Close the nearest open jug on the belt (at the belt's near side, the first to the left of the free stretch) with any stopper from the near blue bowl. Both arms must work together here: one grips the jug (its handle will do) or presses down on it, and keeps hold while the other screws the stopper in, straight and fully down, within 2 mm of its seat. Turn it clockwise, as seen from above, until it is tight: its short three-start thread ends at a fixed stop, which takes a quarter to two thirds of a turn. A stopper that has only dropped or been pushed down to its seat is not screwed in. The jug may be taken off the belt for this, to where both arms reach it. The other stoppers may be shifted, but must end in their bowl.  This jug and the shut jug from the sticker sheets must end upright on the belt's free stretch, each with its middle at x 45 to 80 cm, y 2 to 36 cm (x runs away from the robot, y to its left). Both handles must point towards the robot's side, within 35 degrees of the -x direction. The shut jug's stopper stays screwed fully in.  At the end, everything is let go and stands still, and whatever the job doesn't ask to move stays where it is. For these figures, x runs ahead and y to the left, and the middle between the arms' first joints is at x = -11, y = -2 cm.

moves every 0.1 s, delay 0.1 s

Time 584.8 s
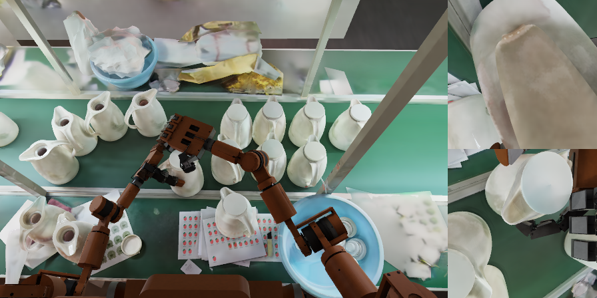C562 R463758376521597487514484402089e562738296 L457786373576543451514563576089e382761261

R499502502502493504500
R499500500501493504500
R499500500500496502500
R499501501501497502500
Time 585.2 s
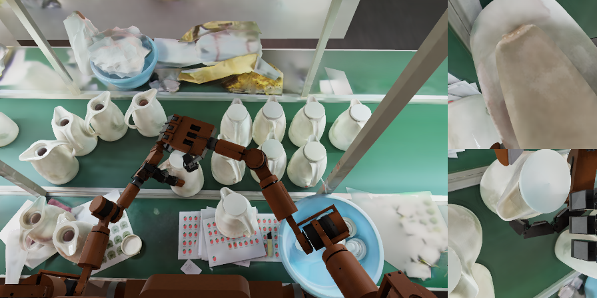C562 R463759378518598492523488404089e563737298 L457786373576543451514563576089e382761261

R500502502502497502500
R499501501501496503500
R499501501501496503500
R499501500501496503500e503498504
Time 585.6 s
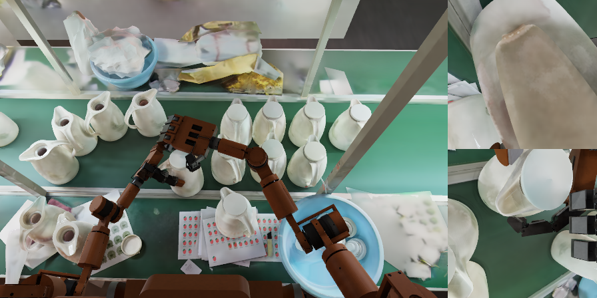C562 R464760379516599495528491404089e562736298 L457786373576543451514563576089e382761261

R499501500501496503500e503498504
R499501501501497502500
R499502501502497502500
R499501501502496503500
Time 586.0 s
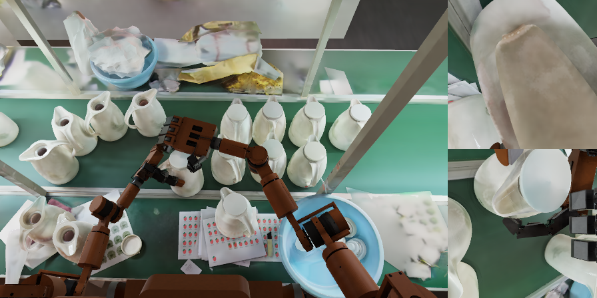C562 R463761379512599499534494406089e562735299 L457786373576543451514563576089e382761261

R498501501501496503500
R499500501501497502500
hold
hold
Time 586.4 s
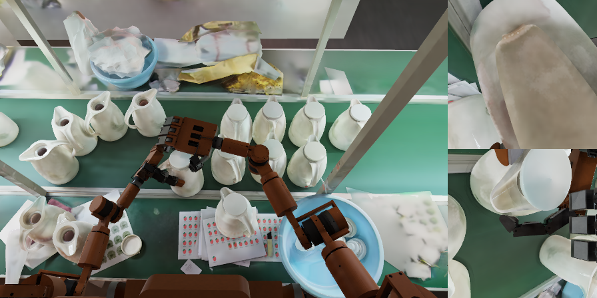C562 R463761380509600501538497408089e561733300 L457786373576543451514563576089e382761261

hold
hold
R499501501500500500491
R499501501500499500491
R499502501500498500481
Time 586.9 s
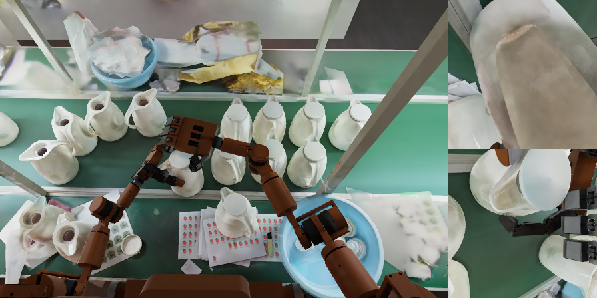C562 R463761380509600501538497408079e561733301 L457786373576543451514563576089e382761261

R499501502500498501481
R499500502500498501492
R499501501500499500487
hold
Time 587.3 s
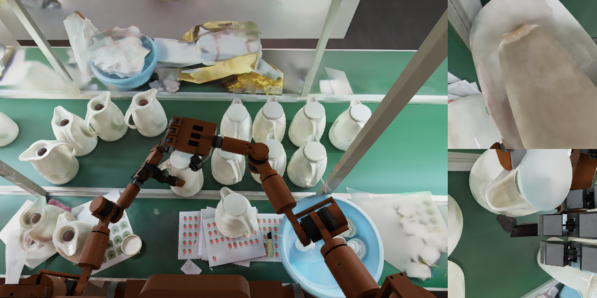C562 R462762380509600501541497409048e560730302 L457786373576542450514564576089e382761261

hold
hold
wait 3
R500500499500504500500
R501500498500507500500
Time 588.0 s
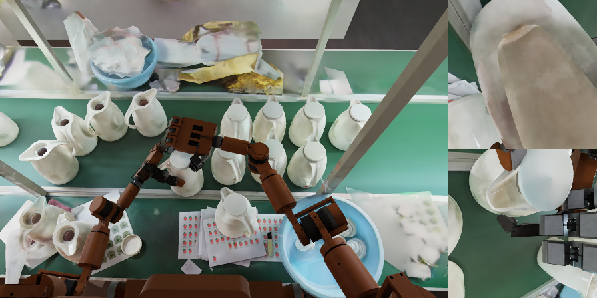C562 R462762380509600501540497409048e560731301 L457786373576542451514564576089e382761261

R501501498500512499500
R501501497500515499500
R502503497500510499500
R501502498500509499500
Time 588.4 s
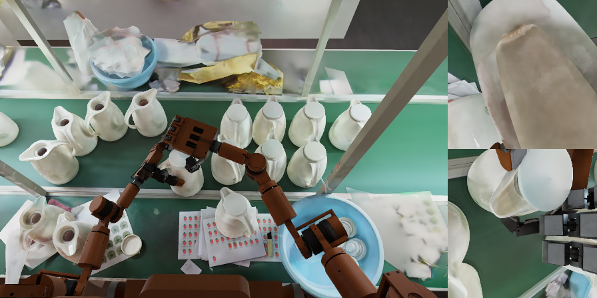C562 R462761379509600500525498403048e562740294 L457786373576542451514564576089e382761261

R500501498500511499500
R501501498501511499500e511512492
R501501499501507499500e512507499
R501501499500507499500
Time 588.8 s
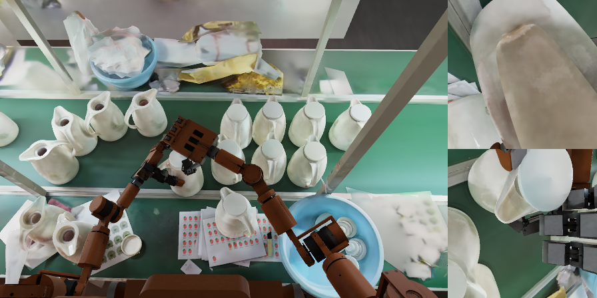C562 R462761378510599499511498401048e564745289 L457786373576542451514564576089e382761261

R500500498500510500500
R501501499501511499500
R501501499501507499500e496504491
R501501499501507499500e491504487
